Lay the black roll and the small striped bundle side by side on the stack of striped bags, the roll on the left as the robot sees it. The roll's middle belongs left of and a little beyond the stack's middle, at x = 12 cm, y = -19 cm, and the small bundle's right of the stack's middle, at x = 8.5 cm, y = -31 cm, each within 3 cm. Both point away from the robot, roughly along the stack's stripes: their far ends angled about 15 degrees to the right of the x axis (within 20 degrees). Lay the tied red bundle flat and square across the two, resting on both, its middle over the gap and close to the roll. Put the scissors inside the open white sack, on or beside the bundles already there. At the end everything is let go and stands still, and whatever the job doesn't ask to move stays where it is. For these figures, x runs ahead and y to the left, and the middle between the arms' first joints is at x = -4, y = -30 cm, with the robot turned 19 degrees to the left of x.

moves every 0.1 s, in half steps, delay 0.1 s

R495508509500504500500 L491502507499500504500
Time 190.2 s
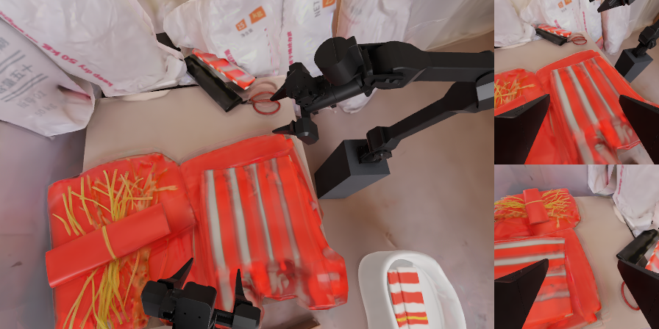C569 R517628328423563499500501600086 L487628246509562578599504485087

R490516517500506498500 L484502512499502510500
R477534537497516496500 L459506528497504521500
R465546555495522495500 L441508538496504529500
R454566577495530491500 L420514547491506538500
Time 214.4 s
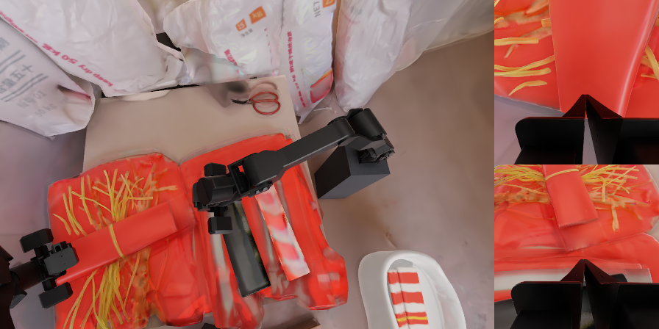C569 R468672280436576486485506599000 L365685244478594525539532414000

R406522491499470522500 L438490472476488533500
R424516492498474518500 L442490472476490533500
R453510494499484510500 L459494479481492523500
R469506496501490506500 L472496486488494516500
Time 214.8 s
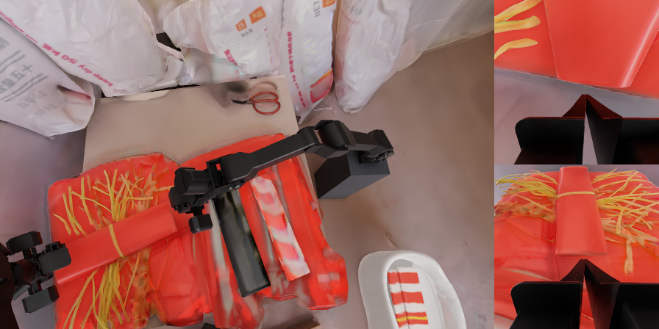C569 R450678278431567472465504594000 L353682238456589508538527412000

R488502498501494504500 L487498496495498507500
R494500501
hold
hold
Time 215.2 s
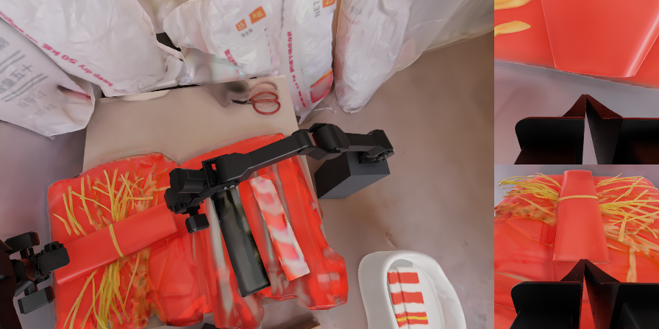C569 R447678278430565469462503592000 L351681236452587504538525411000

hold
hold
R497508496 L499514494496498503500
R495518495 L501528490490496503500
R491536495498500502500 L501538492492496503500
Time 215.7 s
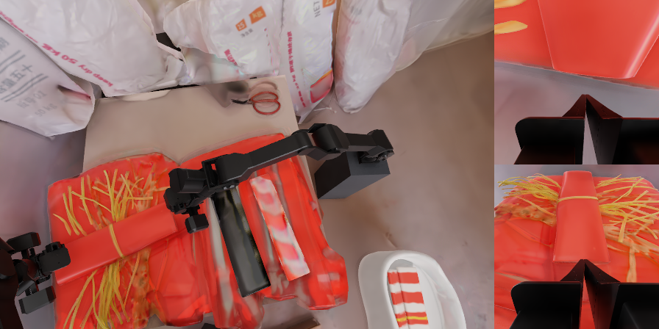C569 R447679277430565469462503592000 L350683236451587502538524411000

R491546493497500505500 L500538498
R493546495495500511500 L498540502500500498500
R496544499494500517500 L498536500
R496534499495500511500 L500528500501500496500
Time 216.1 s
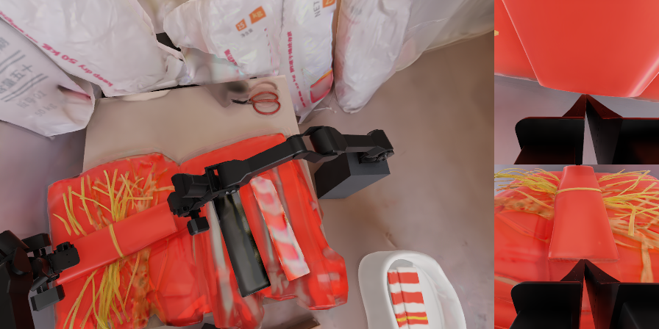C569 R446688276427560468462503592000 L351691235450587499539521410000

R496522499 L502518500503502494500
R494508499 L506512501505502491500
R496510501 L509510505505502489500
R489504495 L515508506505502489500
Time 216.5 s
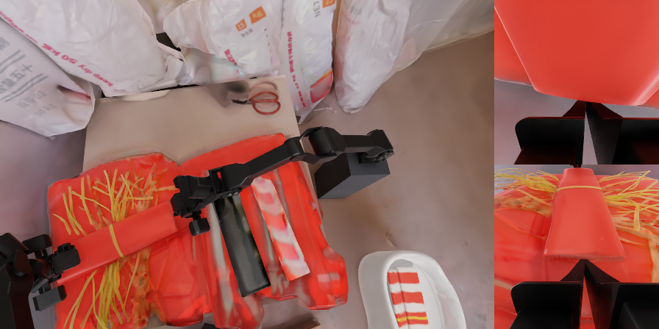C569 R445691276425557467462503592000 L350693235453588502540523411000

R483504490 L523506509504504487500
R478500489 L536508515503502490500
R478498487 L543508522501502494500
R488492489 L537506523
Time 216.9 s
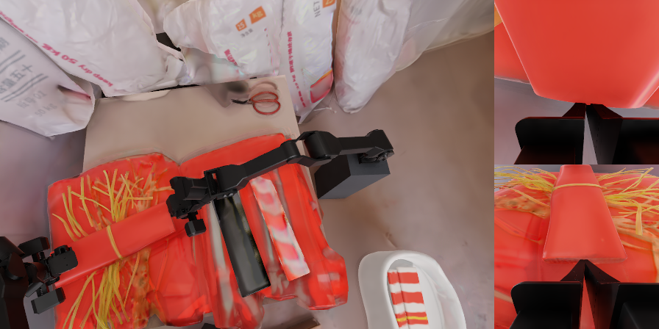C569 R442692275426558468462503593000 L351693233455589501542522412000

R495490491499498504500 L534506528501506494500
R495478491497498506500 L532502530503508494500
R497470492497500506500 L532496530503508494500
R497456492497500506500 L532490528503508494500
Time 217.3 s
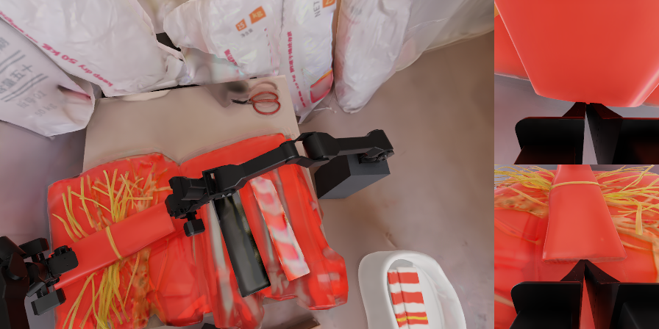C569 R441692276426559468463503593000 L351691232454589499543522413000

R497446490497498506500 L530480526503508494500
R496442488497498508500 L528476527503506494500
R494438489497498510500 L526476525503506494500
R494454489497498508500 L526490525503508494500
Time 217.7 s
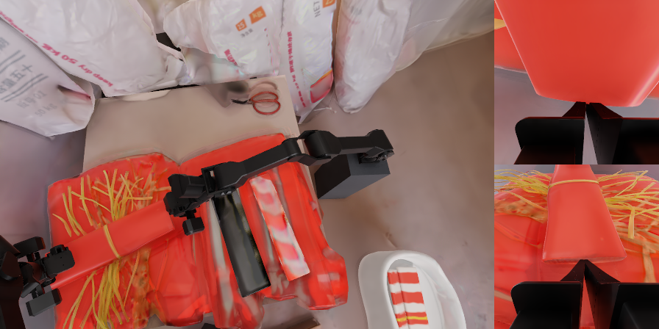C569 R442687277426560469463503593000 L352686233454589500543522412000

R494466489497498508500 L528502525503508494500
R496474488497498506500 L528510525503508494500
R496476488497498506500 L528506525503506494500
R494476489497498506500 L526506527503506494500
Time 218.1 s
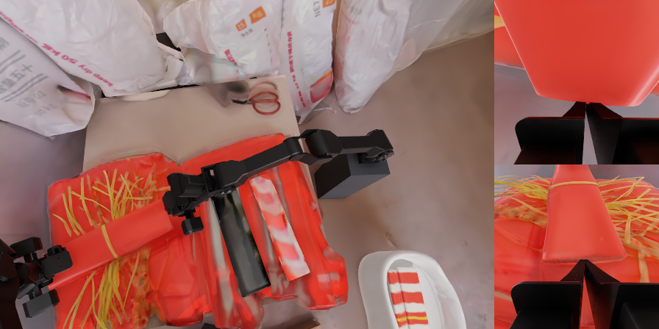C569 R442685277426559469463503593000 L352685233454589500543522412000

R494476489497498506500 L526506527503506494500
R496476486497498506500 L526508527503506494500
R496476486497498506500 L528506525503508494500
R496476486497496508500 L528504527503508494500
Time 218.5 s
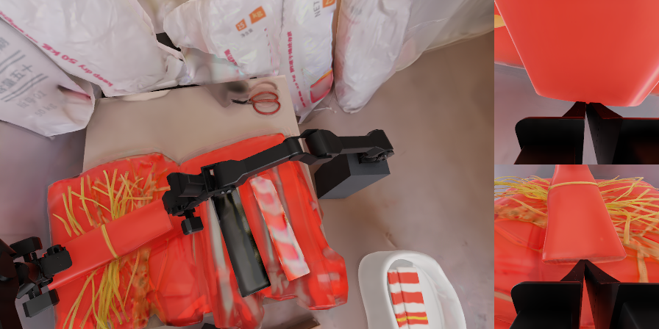C569 R442685277426559469464503593000 L352685233454589500543522413000

R496474486497496508500 L528508527503508494500
R496474486497498506500 L526506527503508495500
R496476488497498506500 L528506527503506494500
R496474486497498506500 L526504527503506494500
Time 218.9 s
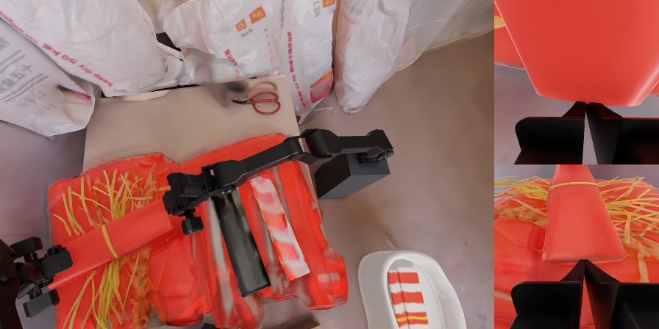C569 R442685277425559469463503593000 L352685233454589500543522412000

R496476486499498506500 L526506527503508494500
R494476487499498506500 L526506527503508495500
R494478489497498506500 L528508525503506494500
R496478488497498506500 L526504527503506494500
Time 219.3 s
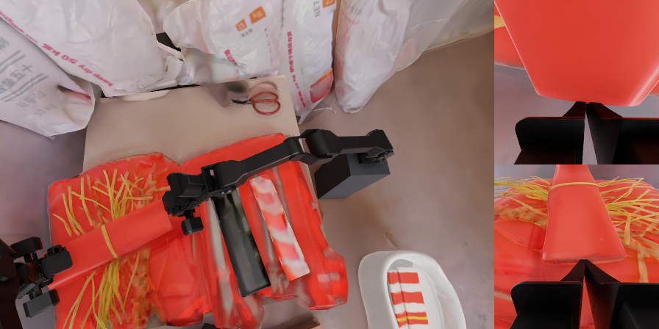C569 R442685277425559469464503593000 L352685233454589500543522412000

R496476488497498506500 L526506527503508494500
R496478486497496506500 L526506527503508494500
R496478486497496506500 L528508527503508494500
R496474486497498506500 L526504527503506495500
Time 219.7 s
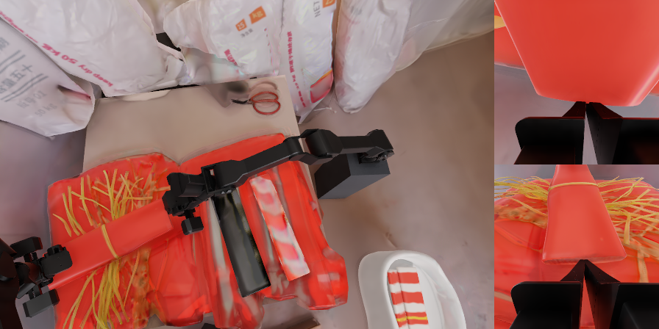C569 R441685277425559469463503593000 L352685233454589500543522412000

R496478486499498506500 L528506525503506494500
R496478486499498506500 L528506527503508494500
R496476486497498506500 L526504527503508494500
R496476488497498506500 L526506527503506494500
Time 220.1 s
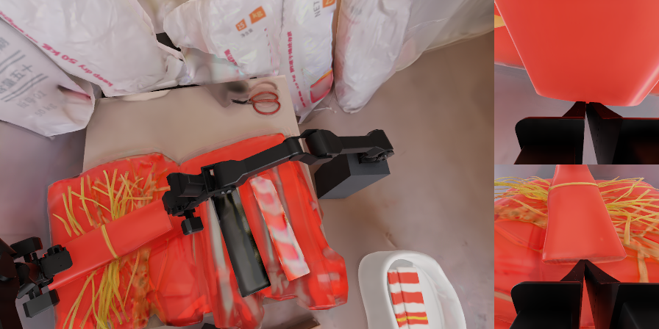C569 R441685277425559469464503593000 L352685233454589499543522412000

R496478488497498506500 L528504528503508495500
R496476488497498506500 L528504527503508495500
R496478486497496506500 L526504527503506494500
R496476486497496506500 L526506527503506494500
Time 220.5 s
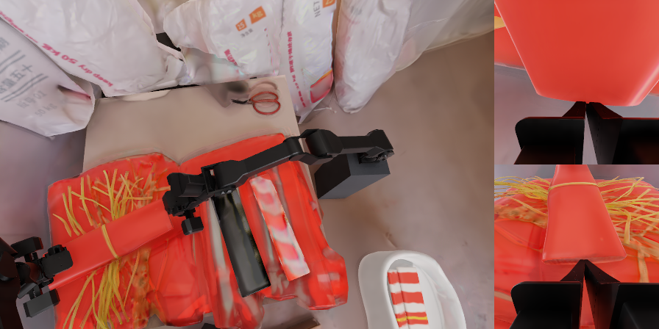C569 R442685277425559469463503593000 L352685233454589499543522412000

R496478488499498506500 L526506525503508494500
R496476486499498506500 L526506525503508494500
R496476486497498506500 L528506527503508494500
R494476489497498506500 L526506527503506494500
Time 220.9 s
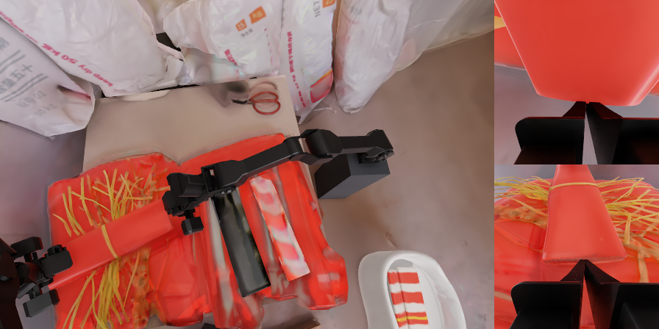C569 R442685277426559469463503593000 L352685233454589499543522412000

R495478491497498506500 L526506527503506494500
R496474486497498508500 L526506527503508495500
R496476486497498506500 L528504527503508495500
R496476486497498506500 L526506525503506494500
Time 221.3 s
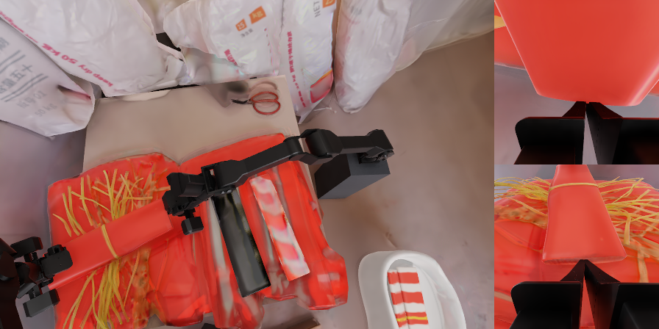C569 R441685277425559469463503593000 L352685233454589499543522412000

R496476486499498506500 L528506525503506494500
R496476486499498506500 L526504525503508494500
R496476488497496506500 L528506525503508494500
R494478489497498506500 L526504527503508494500
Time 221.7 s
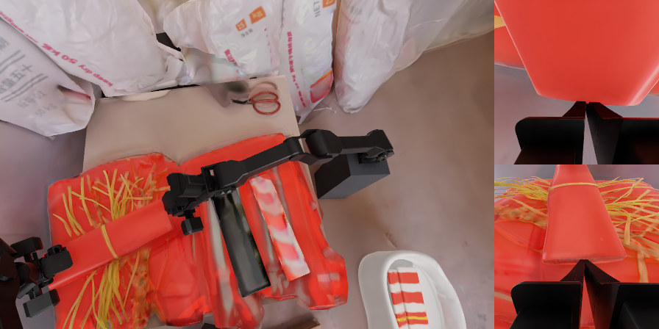C569 R442685276425559469464503593000 L352685233454589499543522412000

R496478488497498506500 L528506527503506494500
R496476486497498506500 L526506529503506495500
R496478488499498506500 L526506525503508494500
R496476488497498506500 L528506527503508494500
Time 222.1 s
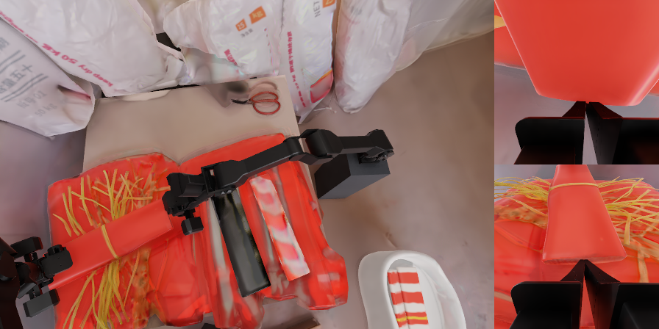C569 R442685277425559469463503593000 L352685233454589499543522412000

R496476488497496506500 L526504525503506494500
R496476488497498506500 L528506527503506494500
R494476487497498506500 L526504527503508495500
R496478486497498506500 L526504525503508495500
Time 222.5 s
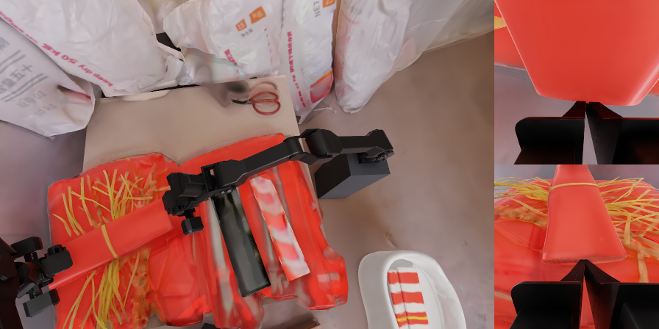C569 R442685277425559469463503593000 L352685233454589499543522412000

R496476486497498506500 L526506525503506494500
R496480486499498506500 L526506529503506494500
R496476488499498506500 L526506527503508494500
R496478488497496506500 L526506527503508494500
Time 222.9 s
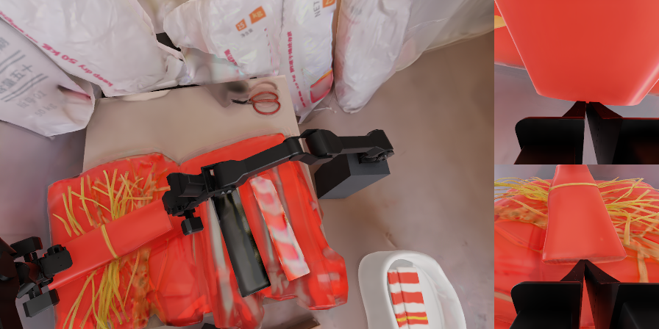C569 R441685277425559469464503593000 L352685233454589499543522412000

R495478491497498506500 L526506525503508494500
R501476490499498506500 L532502528505508493500
R507470489499498506500 L536498527505508491500
R519464489499496504500 L548488528505506489500
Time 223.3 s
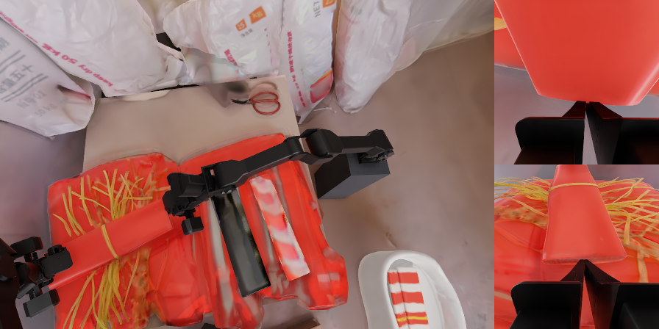C569 R442685277425559469464503593000 L352685233455589500543522412000

R529456490498496502500 L559478530507508489500
R541446492500498500500 L572470529508508485500
R551440491500498500500 L581462531510508483500
R559446492500496498500 L589466530509508481500
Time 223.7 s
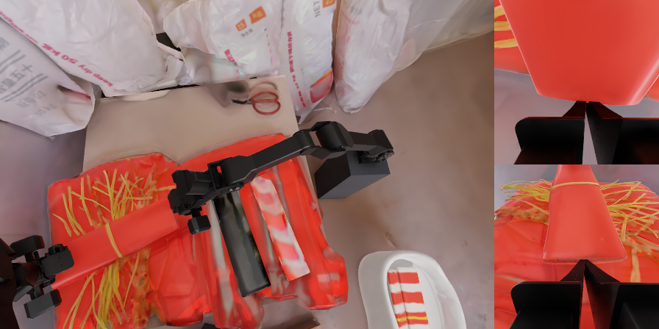C569 R449678277427561469463503593000 L359680234459591503543522412000

R562452496502496498500 L593468532509508481500
R566462495502496498500 L595478532511508478500
R566468497502498500500 L597482529511508478500
R568478497500498498500 L599494529509508481500
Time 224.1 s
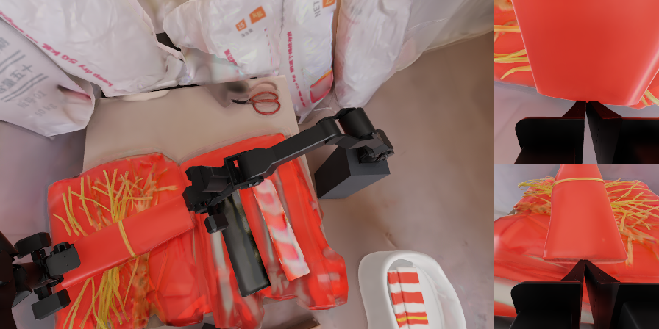C569 R463671277430565469461503592000 L372674237468595508544522413000

R570486499502498498500 L601500531506508485500
R572490496502498498500 L601504529505508489500
R570490499500498498500 L601502529505508493500
R570490497500498498500 L602502526503506494500
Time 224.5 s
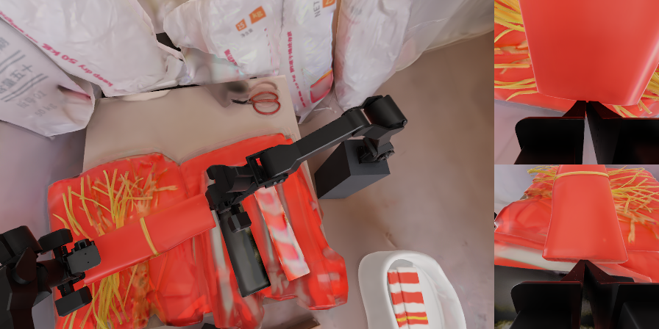C569 R479671278434569470460502592000 L388674240474596511544522413000

R570490499500498500500 L602502524503506494500
R570488499502498500500 L602502524503508494500
R568488499500498500500 L604504524503508494500
R566488499500498498500 L604502524503506494500
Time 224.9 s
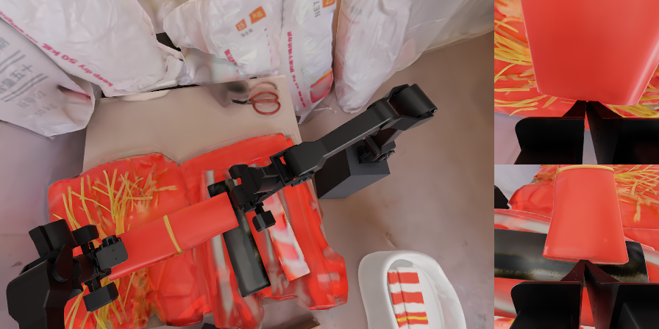C569 R495672279438573471459502591000 L403674242474596511542522412000

R567488501500498498500 L604504522503506494500
R567486501500498500500 L604504522503508492500
R566486499500500500500 L602502523503508492500
R566488499500500500500 L602502523503506494500
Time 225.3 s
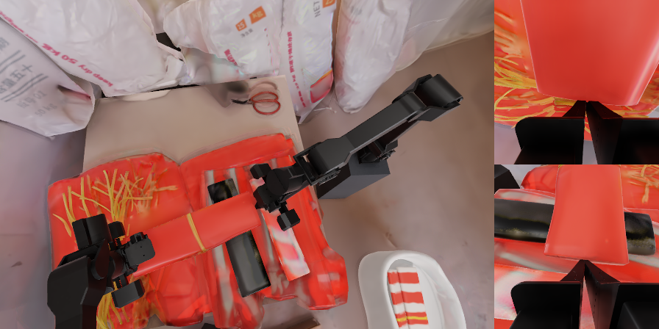C569 R511672280442576471457502590000 L418674244474596511541521411000

R566488499500500500500 L604502520503506494500
R565486501500500500500 L604500520503506494500
R565486501500500500500 L604500520503506492500
R563486502500500500500 L604502520503506492500
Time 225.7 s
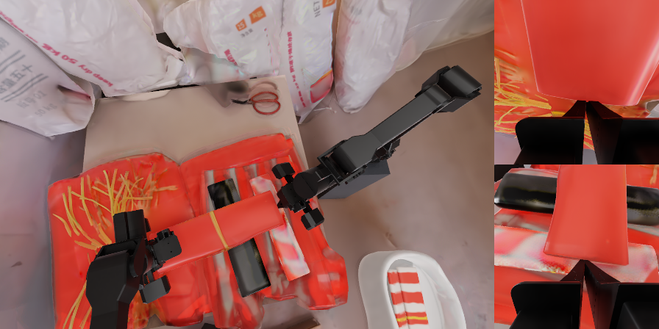C569 R528673281446580472457502590000 L434674247474596512540522411000

R561486500500500500500 L601500519503506494500
R552490499500500500500 L593504516503506494500
R544494498498500500500 L583504517503506494500
R530498498 L571510515503506492500
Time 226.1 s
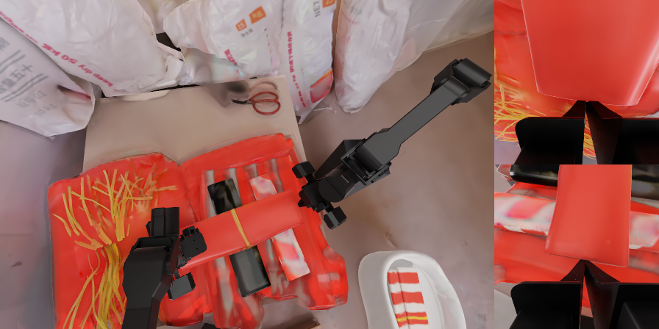C569 R542674282451583474455502589000 L448675249474596512538522410000

R522500499497502505500 L562516514503504492500
R514504496497502506500 L554520511503504494500
R512506496497502505500 L550522511503504494500
R506504497 L546518510501504494500
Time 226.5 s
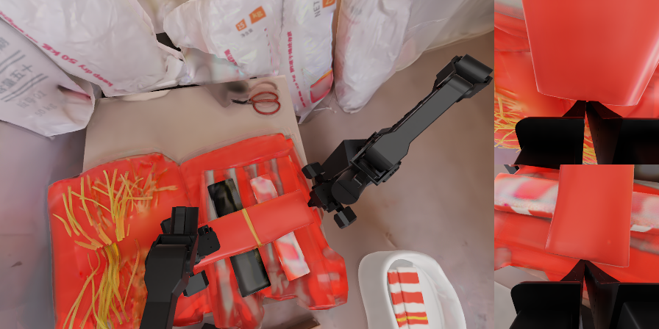C569 R549677282452583473455502589000 L455678250474596513538522410000

R499498496 L542514508501504492500
R494494497 L535510507501506492500
R490490497 L531506506501506494500
R488488498 L529502506503504494500
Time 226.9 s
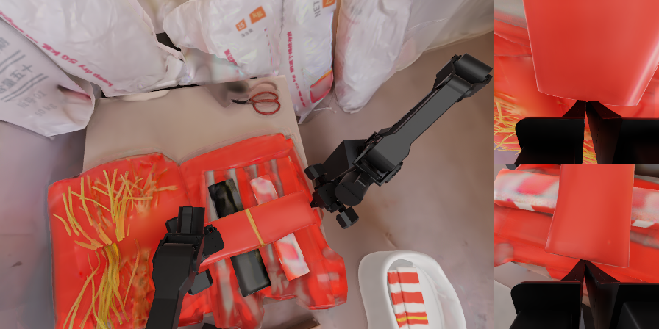C569 R551678282452583473455502589000 L456679250474596513538523410000

R490490497 L529504504501504492500
R487488496 L527504504501504492500
R487488496 L529502506503506492500
R487488496 L527502504501504492500
R487488496499502506500 L529502506501504492500
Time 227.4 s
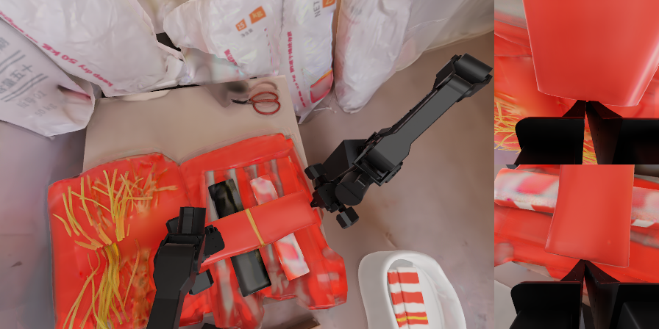C569 R551678282452583473455503589000 L456680250473595513538523410000

R487488496 L529502506501506492500
R487488496 L529502506503506492500
R489488495 L527502506503504492500
R487488496497502505500 L527502504501504492500
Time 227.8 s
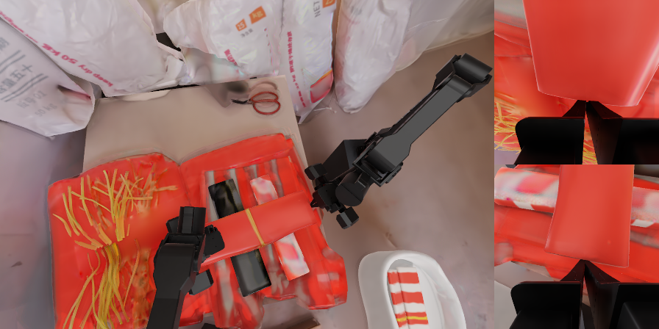C569 R551678282452584474455502589000 L456680250473596513538523410000

R488488498497502505500 L527502506501504492500
R490496497497502505500 L518502502501504492500
R492502497497502505500 L508500499503506492500
R500508502497502505500 L497502496503506492500
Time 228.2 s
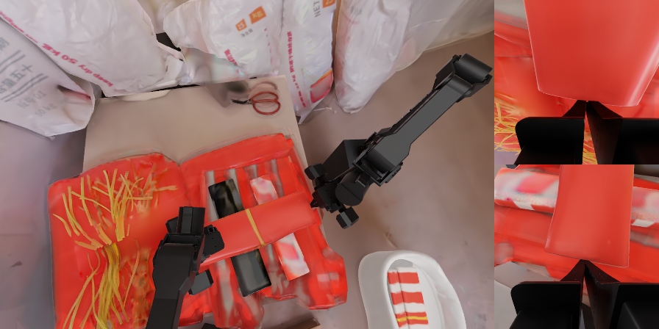C569 R551679282451583473455502589000 L456680250475596513538523410000

R511512507 L491504493501504494500
R522508511 L489494491
R530506512 L487484492
R527488521 L474462485500500500514
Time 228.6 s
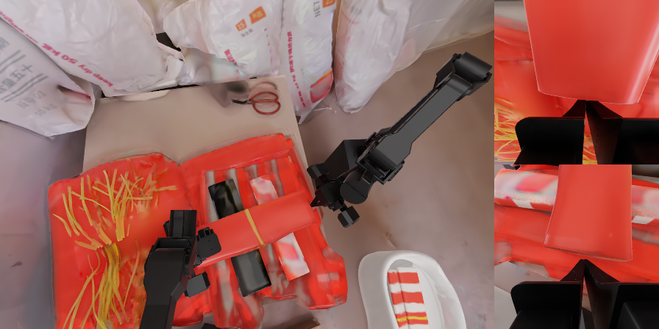C569 R553680283448581472456503590000 L456680249481597515537521410000

R524472529 L463448479500500500507
R511472549502504498514 L460436455500500500540
R500478563503508494507 L461434437500500500535
R486488589506516487513 L467440436500500500540
